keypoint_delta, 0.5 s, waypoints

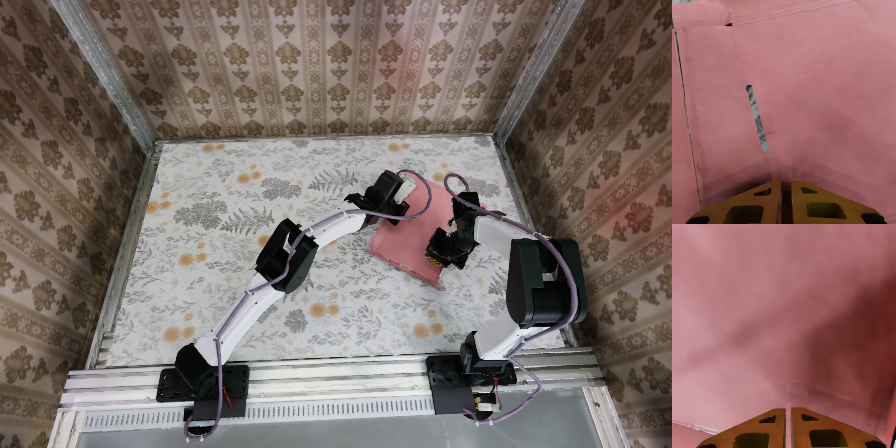R 272 908 444, -27 95 13, 82 30 -48, 0. L 202 920 626, 55 66 51, 69 -2 -72, 0. Camera 935, 1 86 52, 100 -1 0

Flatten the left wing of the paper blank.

R522497492514504496515502496 L486505509489506506487505505
